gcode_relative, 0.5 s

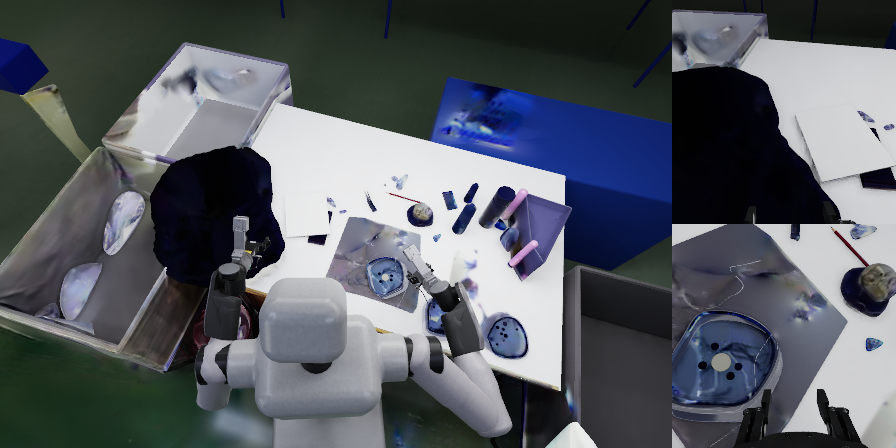R 359 -340 107, 63 8 -77, 42 -87 25, 46. L 468 229 174, 80 -10 -60, -13 -99 0, 70. Camera -143 -33 1335, 50 -2 -87, -4 -100 0

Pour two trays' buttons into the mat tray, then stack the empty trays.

T1 G91 G1 X-40.4 Y-42.0 Z-20.2 A-5.2 B5.2 C6.2 S35.8
